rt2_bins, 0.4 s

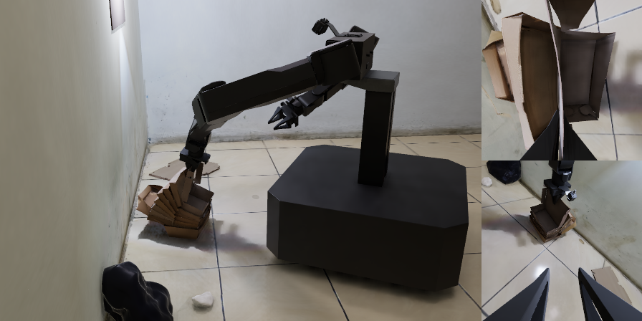R 318 -192 348, 61 67 -42, 78 -42 47, 35. L 525 143 221, 26 -1 -96, -95 -20 -26, 1. Camera -285 1665 903, 35 -87 -34, -93 -37 0

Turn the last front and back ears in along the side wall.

0 128 128 128 128 128 128 162 143 134 125 133 124 136 254
